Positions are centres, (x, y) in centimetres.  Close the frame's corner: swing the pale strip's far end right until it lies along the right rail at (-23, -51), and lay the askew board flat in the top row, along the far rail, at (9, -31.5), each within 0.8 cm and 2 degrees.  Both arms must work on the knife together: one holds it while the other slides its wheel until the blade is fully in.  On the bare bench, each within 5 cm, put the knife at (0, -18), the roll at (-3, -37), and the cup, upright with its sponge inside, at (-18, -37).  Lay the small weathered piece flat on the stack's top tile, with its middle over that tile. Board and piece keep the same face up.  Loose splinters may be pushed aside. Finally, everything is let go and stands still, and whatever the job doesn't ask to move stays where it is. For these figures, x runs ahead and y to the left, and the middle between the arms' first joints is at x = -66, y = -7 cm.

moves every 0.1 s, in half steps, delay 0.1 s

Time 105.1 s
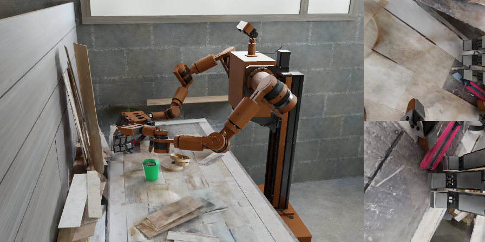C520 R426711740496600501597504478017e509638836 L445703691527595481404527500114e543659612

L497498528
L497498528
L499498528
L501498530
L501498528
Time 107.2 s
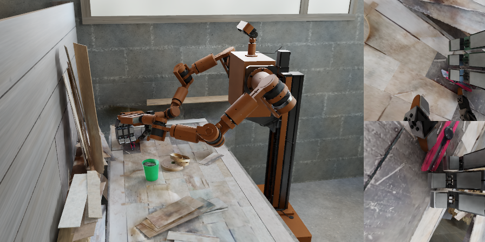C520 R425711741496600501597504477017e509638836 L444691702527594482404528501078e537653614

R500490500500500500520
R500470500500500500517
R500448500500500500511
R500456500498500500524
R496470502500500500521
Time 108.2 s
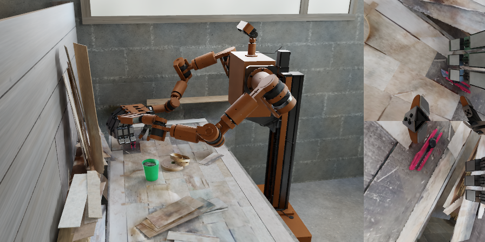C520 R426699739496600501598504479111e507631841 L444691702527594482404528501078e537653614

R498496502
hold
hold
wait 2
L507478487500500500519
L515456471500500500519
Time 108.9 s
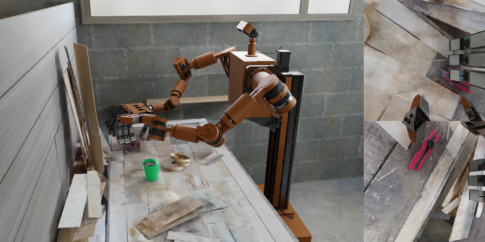C520 R426698740497600501598504479114e507630841 L445691702528594482404529501084e537652612

L514446463500500502524
L516448465500500502518
L516448445498500502505
L518444427
L509468453
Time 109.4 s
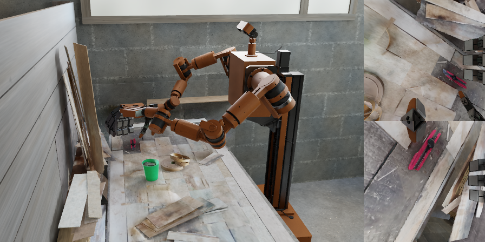C520 R426698740497600501598504479114e507630841 L450677691528594482404529501115e537647599

L499494488
hold
hold
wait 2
L503502494502500498500e506506497
L508510479506500497500e519524492
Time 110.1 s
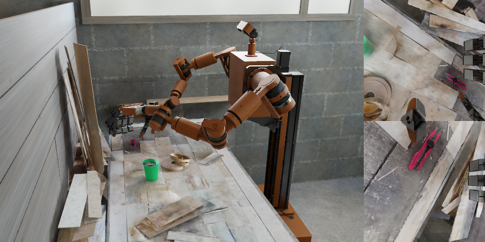C520 R426698740496600501598504479114e507630841 L450674687527594482404528501115e539646593

L517518456513500495500e540546486
L523526430517498496500e558562480
L528534406518498498500e575570476
L530536387520496502500e585568475
L535534373517494508500e595564472
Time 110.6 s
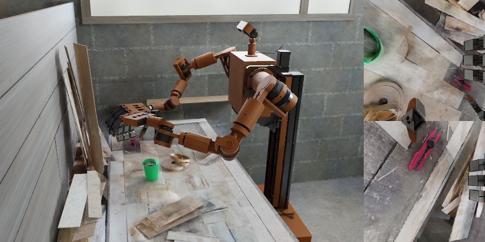C520 R426698740496600501598504479114e507630841 L455680669528596493404528504115e552658589

L538530365513492513500e595552472
L540524365508492517500e593542472
L539518381502492518500e581530476
L530508409500494516500e562518482
L522506446501496508500e537510488
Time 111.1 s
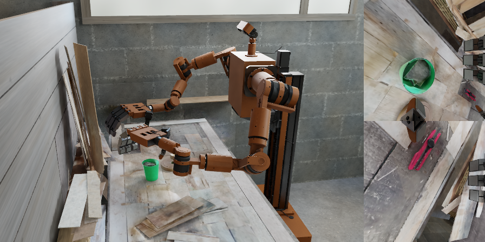C520 R426698740496600501598504479114e507630841 L463686636513599501401513499115e574670583

L510502481e515504495
hold
hold
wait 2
R524506464498494496500e498506484
R586520368499478488500e494520441
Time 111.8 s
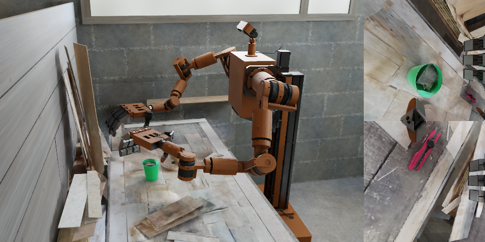C520 R427698739497600501598503479114e507630839 L465686631511599502401511497115e578671581

R669526268498456478500e495532391
R623514340498468484500e500522426
R659502328498462484500e507522412
R733490277498448480500e517526377
R677488344496462483500e513516413
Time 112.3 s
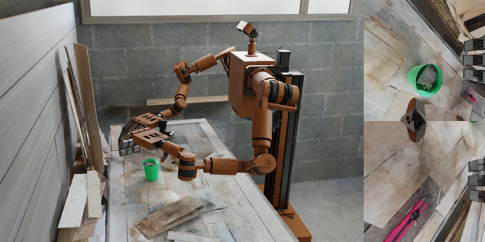C520 R463702693511599502599489511114e507635821 L465686631511599502401511497115e578671581

R642478392497470488500e515510433
R618478412499476492500e516508441
R574484449497486494500e509504469
R520496486
R496502502
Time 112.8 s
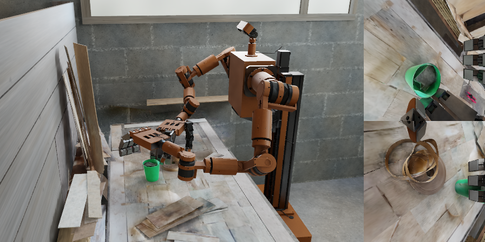C520 R496698667521598503592479534114e510638803 L465686631511599502401511497115e578671581

hold
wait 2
R500502500
R500504500
R500504500
R502506500
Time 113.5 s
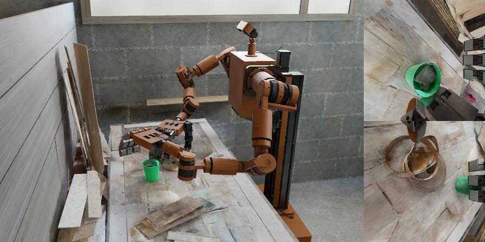C520 R495698668520598503592480533114e510638803 L465686631511599502401511497115e578671581

R500506500
R500506500
R500506500
R500506500e508518505
R500506500e510518505
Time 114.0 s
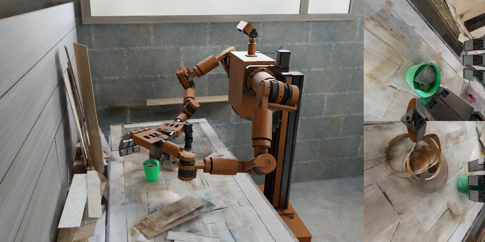C520 R495700668520598503592480533114e511640803 L465686631511599502401511497115e578671581

R502506502
R502506500
R500506500
R502504500
R500504500
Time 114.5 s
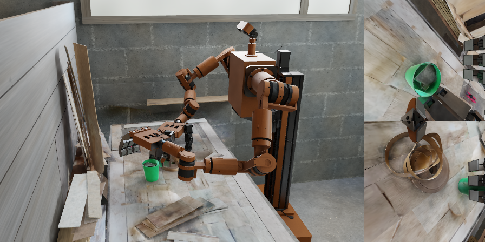C520 R495701668520598503592480534114e512643804 L465686631511599502401511497115e578671581

R500506500
R500506500e510518503
R502506500e510518503
R502506500
R500506500
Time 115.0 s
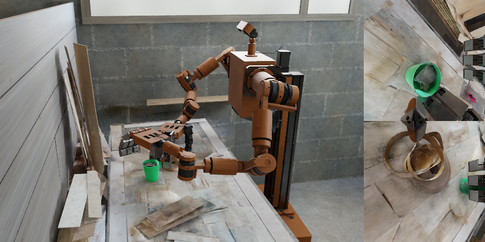C520 R495702668520598503592480533114e514645804 L465686631511599502401511497115e578671581

R500506500
R500506500
R500506500
R500506500
R502504500
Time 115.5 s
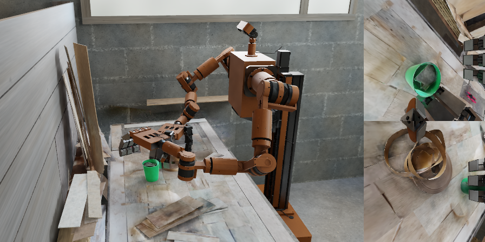C520 R495703668520598503592480533114e515647804 L465686631511599502401511497115e578671581

R502504500
R500506500e512516501
R500506500e512518501
R502506500
R502506500
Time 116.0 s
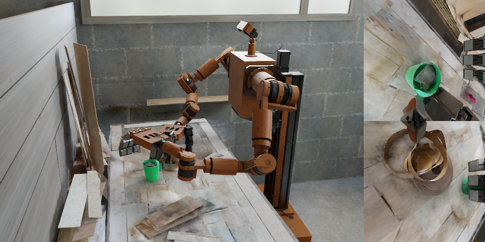C520 R496704668520598503592480534114e516649804 L465686631511599502401511497115e578671581

R500506500
R500506500
R500506500
R500506500
R500506500
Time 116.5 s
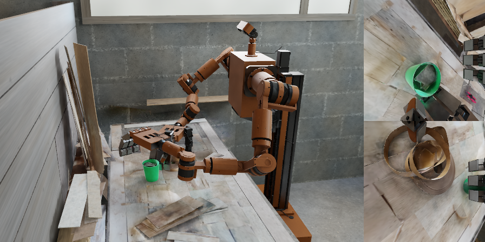C520 R495706668520598503592480533114e517650804 L465686631511599502401511497115e578671581

R502506500
R502506500
R500506500e512514501
R500506500e512516501
R500506500
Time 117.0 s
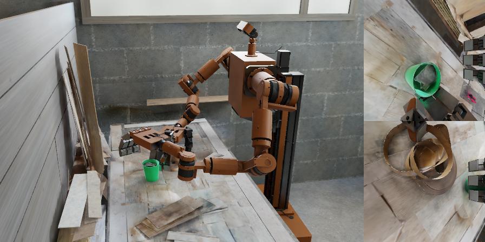C520 R495707668520598503592480533114e519652804 L465686631511599502401511497115e578671581

R500506500
R500506500
R502506500
R500506502
R500506500
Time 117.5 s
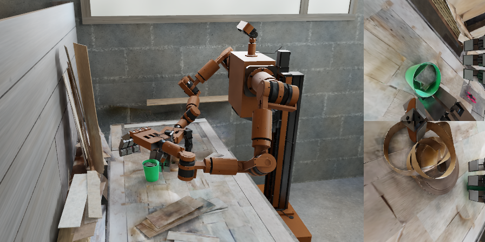C520 R495708668520598503592480533114e520653804 L465686631511599502401511497115e578671581

R500506500
R502506500
hold
hold
hold
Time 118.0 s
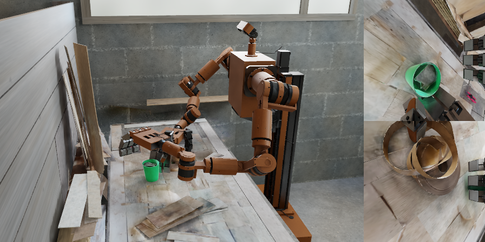C520 R495709668520598503592480533114e520654804 L465686631511599502401511497115e578671581

hold
hold
R500500500500500500477
R500500500500500500477
hold
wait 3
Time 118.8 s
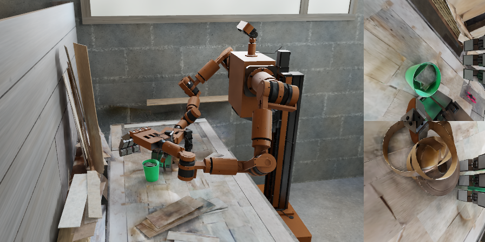C520 R495709668520598503592480533091e520654803 L465686631511599502401511497115e578671581

hold
R500500500500500500478
R500500500500500500478
hold
hold
hold
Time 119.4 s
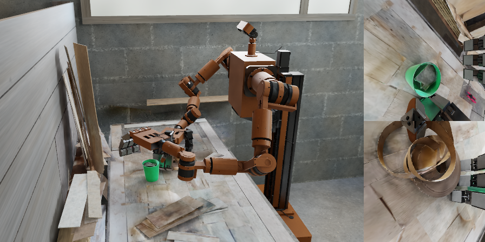C520 R495709668520598503592480534071e520653804 L465686631511599502401511497115e578671581

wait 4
R503468510
R506436521
R470432501499500494500
R430440475
R452466481
